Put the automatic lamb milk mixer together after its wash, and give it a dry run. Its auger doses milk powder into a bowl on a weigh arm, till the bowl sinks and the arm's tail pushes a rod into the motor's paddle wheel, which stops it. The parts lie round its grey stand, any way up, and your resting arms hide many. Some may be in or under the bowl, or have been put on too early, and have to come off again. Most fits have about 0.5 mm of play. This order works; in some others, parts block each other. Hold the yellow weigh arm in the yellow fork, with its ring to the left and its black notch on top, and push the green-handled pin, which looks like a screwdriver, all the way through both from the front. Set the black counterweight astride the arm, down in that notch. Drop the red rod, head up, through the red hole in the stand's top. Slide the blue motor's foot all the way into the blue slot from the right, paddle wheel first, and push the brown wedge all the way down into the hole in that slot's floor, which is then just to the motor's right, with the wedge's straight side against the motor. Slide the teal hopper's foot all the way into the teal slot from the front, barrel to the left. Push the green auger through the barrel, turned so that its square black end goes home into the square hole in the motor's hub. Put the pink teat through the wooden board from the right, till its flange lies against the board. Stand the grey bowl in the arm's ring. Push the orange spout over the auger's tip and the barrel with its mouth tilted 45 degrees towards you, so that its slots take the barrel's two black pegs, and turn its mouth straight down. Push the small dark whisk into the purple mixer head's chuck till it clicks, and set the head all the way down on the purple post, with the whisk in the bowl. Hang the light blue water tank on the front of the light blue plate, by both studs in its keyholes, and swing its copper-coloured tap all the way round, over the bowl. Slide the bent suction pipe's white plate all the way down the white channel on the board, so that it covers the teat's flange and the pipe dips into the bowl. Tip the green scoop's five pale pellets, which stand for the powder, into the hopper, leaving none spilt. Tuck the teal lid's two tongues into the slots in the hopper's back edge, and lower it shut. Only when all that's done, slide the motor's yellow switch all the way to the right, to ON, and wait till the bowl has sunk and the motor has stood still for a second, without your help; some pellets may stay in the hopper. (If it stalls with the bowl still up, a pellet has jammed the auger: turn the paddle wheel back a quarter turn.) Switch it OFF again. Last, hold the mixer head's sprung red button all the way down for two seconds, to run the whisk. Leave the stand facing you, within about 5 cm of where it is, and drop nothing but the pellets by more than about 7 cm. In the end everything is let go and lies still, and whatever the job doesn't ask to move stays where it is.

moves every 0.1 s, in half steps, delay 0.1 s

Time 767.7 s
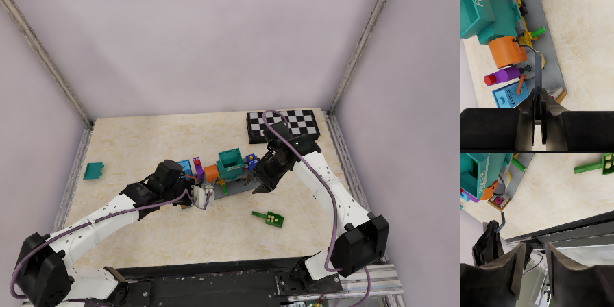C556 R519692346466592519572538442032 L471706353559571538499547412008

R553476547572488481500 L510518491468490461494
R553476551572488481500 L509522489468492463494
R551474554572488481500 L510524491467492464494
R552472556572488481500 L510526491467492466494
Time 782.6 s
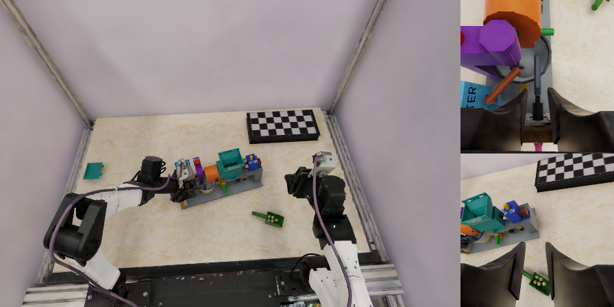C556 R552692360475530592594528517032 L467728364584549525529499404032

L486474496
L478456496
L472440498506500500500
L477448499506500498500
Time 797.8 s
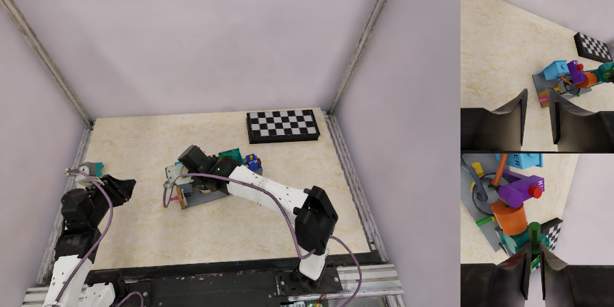C556 R484694373473573563483432571014 L419688352517525595588452498032

R473484514504498507490
R474484512504498507490
R476484511504498507490
R476482511504498507490
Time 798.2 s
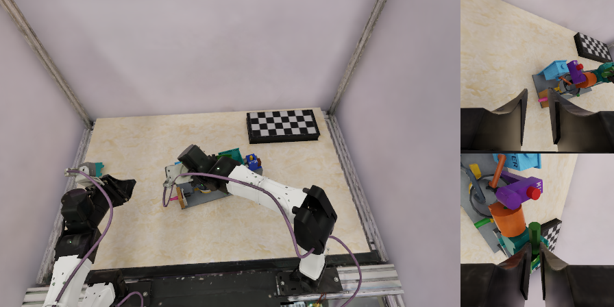C556 R483694374472572563483431571014 L419688352517525595588452498032

R480482510504498507490
R485484506504498505490
R493486504
R496490501
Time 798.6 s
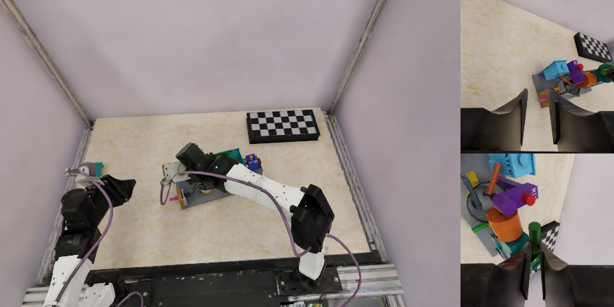C556 R481693375470571564485430570014 L419688352517525595588452498032

R498494501
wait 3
R502496499498500507490
R504492501496500514490
R506490500495500520490
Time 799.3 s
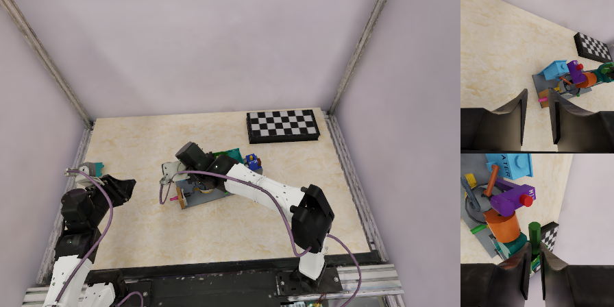C556 R480692375469570564485430570014 L419688352517525595588452498032

R511486501495500524490
R515484495493500527490
R516482491491500528490
R514484490491500528490
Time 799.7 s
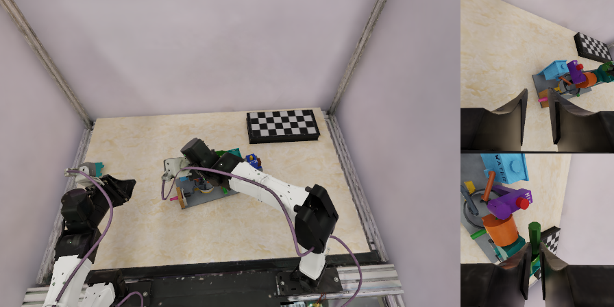C556 R481691377462569562490430571014 L419688352517525595588452498032

R512488490491500526490
R512494490490500524490
R511496488490500524490
R511496488492500521490
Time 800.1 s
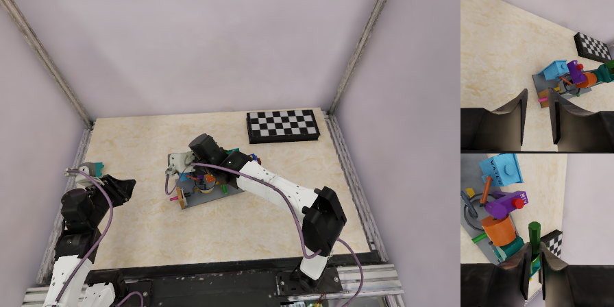C556 R482689378456566561497432573014 L419688352517525595588452498032

R511494488492500521490
R510490491492502521490
R510492491492502521490
R512494490492502521490
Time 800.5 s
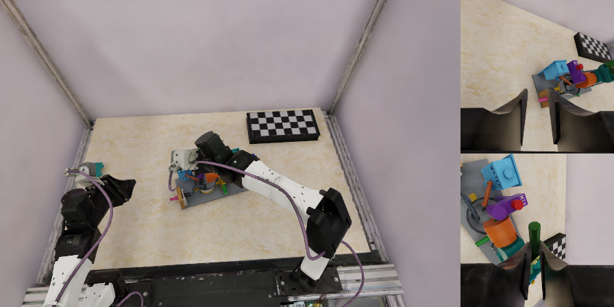C556 R482689378451564559503434575014 L419688352517525595588452498032

R511496488492500521490
R511494488492500521490
R511492488492500521490
R509490489494500521490
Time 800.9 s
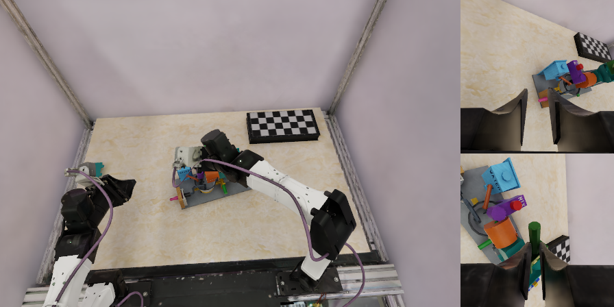C556 R484688378446562557508436576014 L419688352517525595588452498032

R509492487492500521490
R509494489492500521490
R509494489492500521490
R511496488492500521490
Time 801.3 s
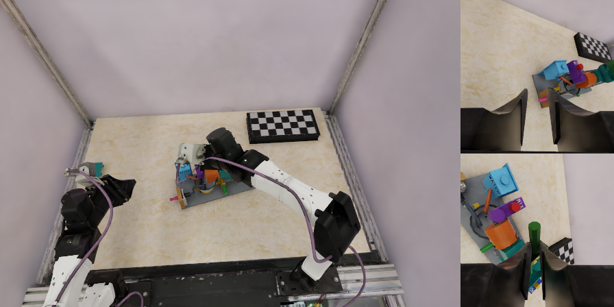C556 R484687378442559556513438578014 L419688352517525595588452498032

R511494488492498521490
R511494488492498521490
R511494488492498521490
R511494488494498521490
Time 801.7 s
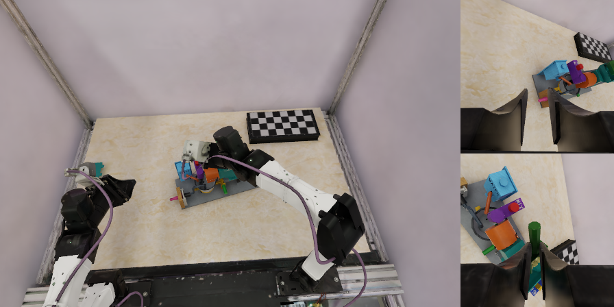C556 R486686379438556555517441579014 L419688352517525595588452498032

R509496489494498521490
R509496489492498521490
R509498489492498521490
R509498489492498521490
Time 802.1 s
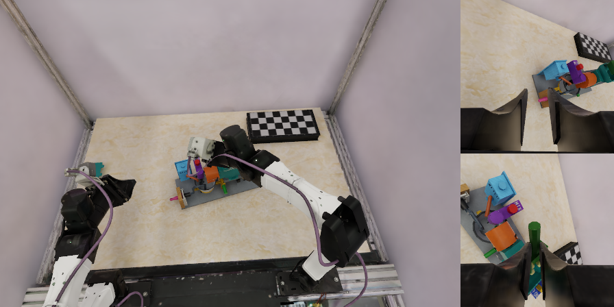C556 R487685379434552554521444580014 L419688352517525595588452498032

R511500488492498521490
R511500488491498519490
R511500488489498520490
R513500488490498522490
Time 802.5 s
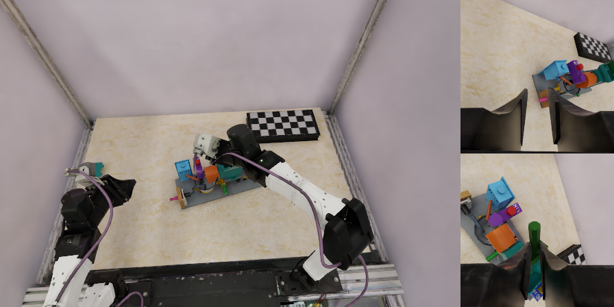C556 R488684380430548553525448581014 L419688352517525595588452498032

R513502488490498524490
R516502489488498524490
R516502489488498524490
R514502490488498524490
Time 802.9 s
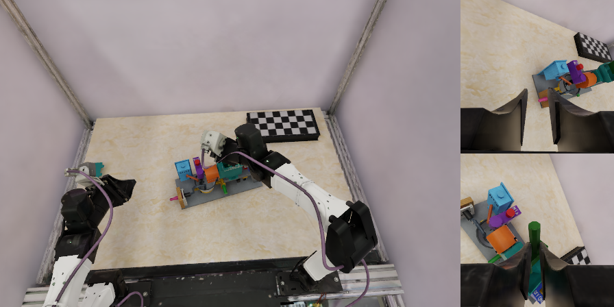C556 R490683380426542552530452582014 L419688352517525595588452498032

R513502488488498524490
R516502489488498524490
R516502489488496524490
R516502489488496524490
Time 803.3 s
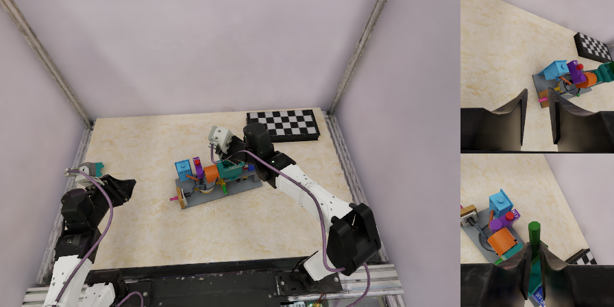C556 R492682381422536551535458584014 L419688352517525595588452498032

R518504489486496525490
R518504491487496527490
R520504490487496527490
R513506488489498520490
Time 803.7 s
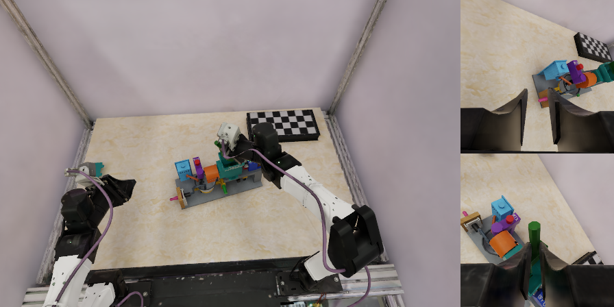C556 R494681382418529549539466586014 L419688352517525595588452498032

R513506488489498520490
R516506489489498520490
R513508488491498517490
R509510487493498512490
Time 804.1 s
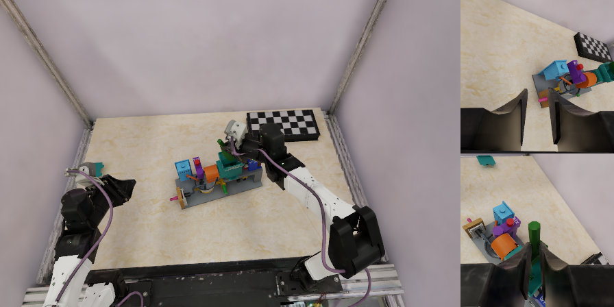C556 R496680382415523548542472586014 L419688352517525595588452498032

R504510484493498506490
R504512484495498504490
R504512484495498504490
R504512484495498504490
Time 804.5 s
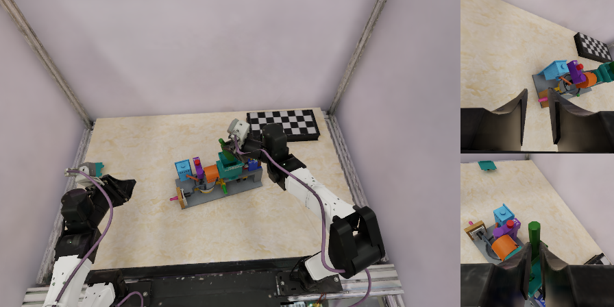C556 R497680383415521548543474586014 L419688352517525595588452498032

R502512487494498502490
R502510491
R500502494
R501502496
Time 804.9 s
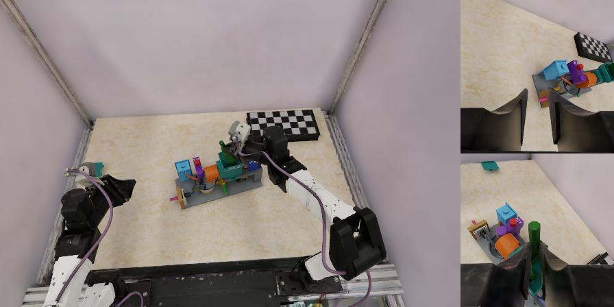C556 R497682381414520548543476587014 L419688352517525595588452498032

hold
hold
hold
R502504499
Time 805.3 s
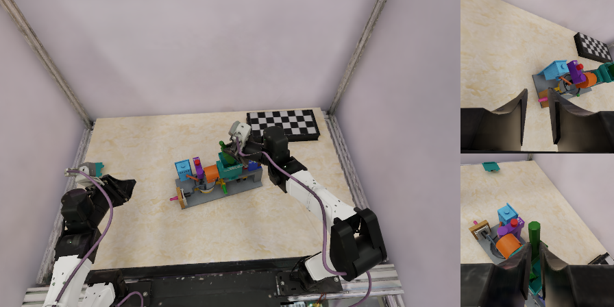C556 R497681381414520547542476587014 L419688352517525595588452498032

R502504499
R500504500
R500504500
hold
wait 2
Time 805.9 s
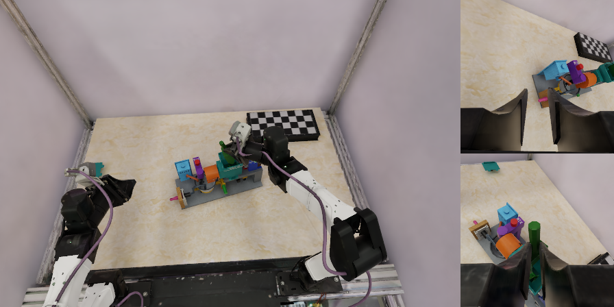C556 R497681381414520547542476587014 L419688352517525595588452498032

hold
hold
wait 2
R491494496504500491490
R481486493507498481490
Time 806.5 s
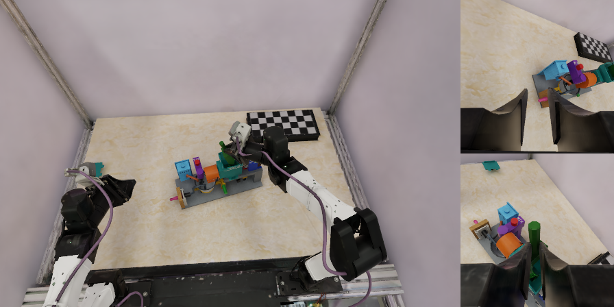C556 R497682381414521547542477588014 L419688352517525595588452498032

R477478494509500474490
R472462498514500471490
R475458501516504470490
R480468502511508468490
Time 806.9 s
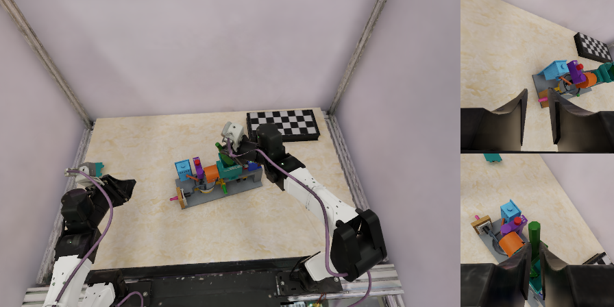C556 R494679378416528546538470588014 L419688352517525595588452498032

R484476501506514465490
R487480500504518463490
R498492494501522462490
R509504489501524460490
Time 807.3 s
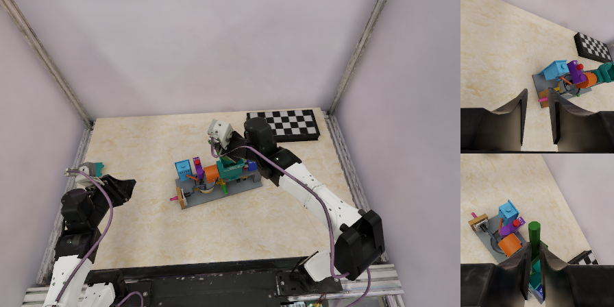C556 R490672376422537550536462585014 L419688352517525595588452498032

R525522480500526456490
R538532474501528454490
R552546470501528454490
R563548467504528455490
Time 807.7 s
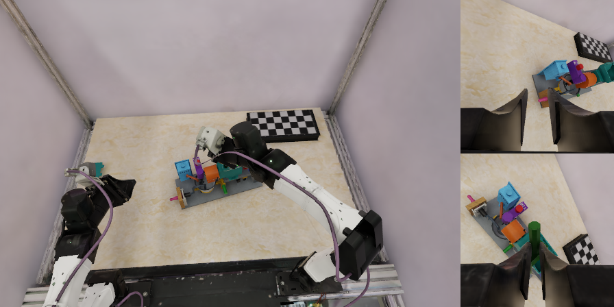C556 R492676371434552555535456583014 L419688352517525595588452498032

R566542468506526463490
R570552467506524463490
R568558468506522465490
R566562470504522465490
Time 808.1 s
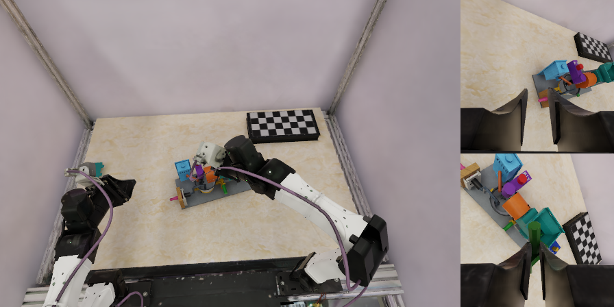C556 R500683365450562560534450580014 L419688352517525595588452498032

R564566471505520467490
R562564471506520469490
R562566471506522471490
R561566472507522473490
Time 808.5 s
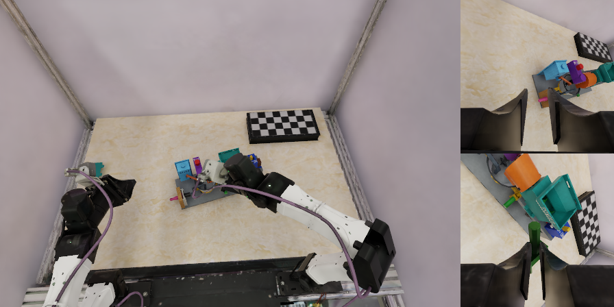C556 R509694358464569562530445578014 L419688352517525595588452498032

R560564476509522472490
R558564479509522474490
R555562482509522474490
R549564483512522476490
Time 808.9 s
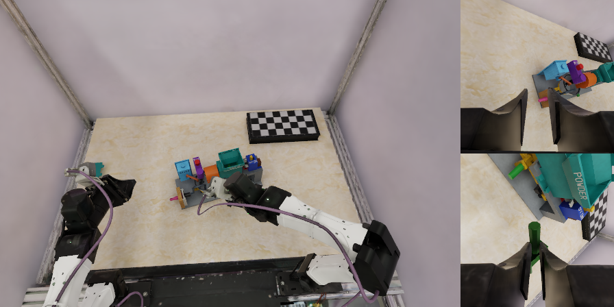C556 R518707352479574563526442577014 L419688352517525595588452498032

R548562486512522478490
R545568489514522475490
R541570492513524473490
R534568494511522474490
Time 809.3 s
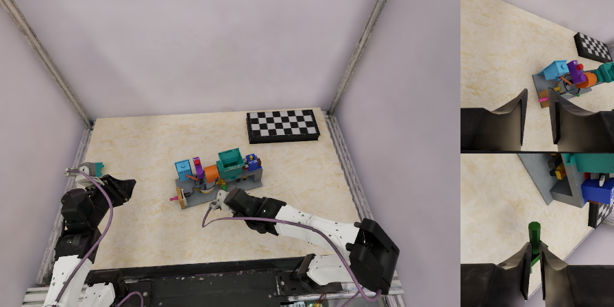C556 R525718348492576565523438575014 L419688352517525595588452498032

R527552498510518478490
R521540502513518482490
R516532506514516483490
R514532504514514483490
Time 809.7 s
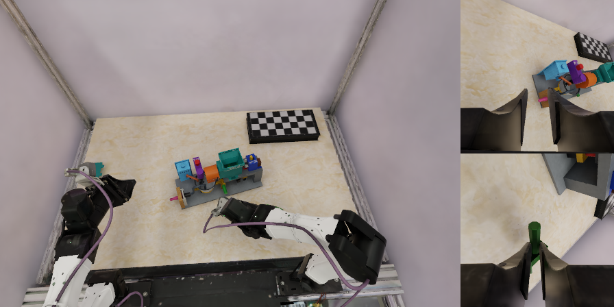C556 R529727346504576565521436574014 L419688352516525595588452498032

R516530504511512482490
R516522504512512484490
R514516504511510486490
R514514504511510486490
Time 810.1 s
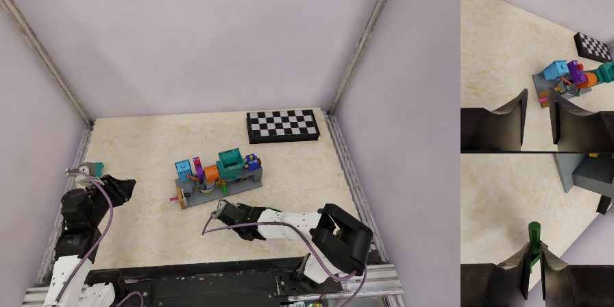C556 R530732345511575565520434572014 L419688352516525595588452498032

R514514504511508486490
R513514502511508486490
R513512502511506486490
R513506502511506488490
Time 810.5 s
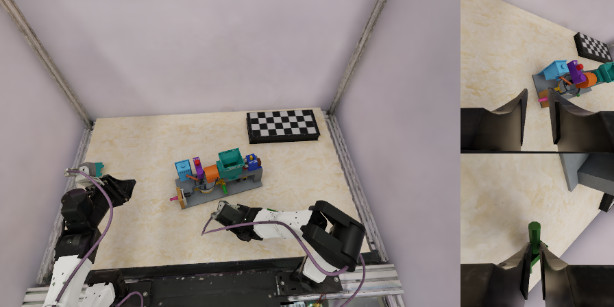C556 R530735345515574565520433572014 L419688352516525595588452498032

R514502504509504489490
R512498505509504489490
R511498503509504489490
R513498502509504489490
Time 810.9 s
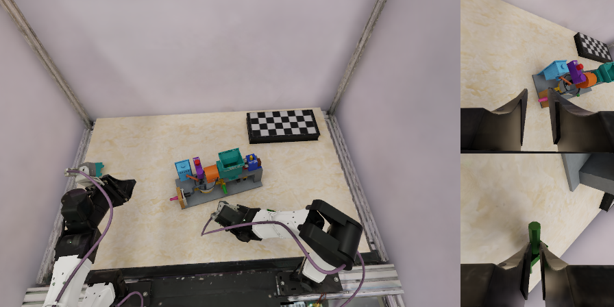C556 R530735345515574566521433571014 L419688352516525595588452498032

R511496503509504489490
R511496503507502490490
R509496504506502492490
R507496502
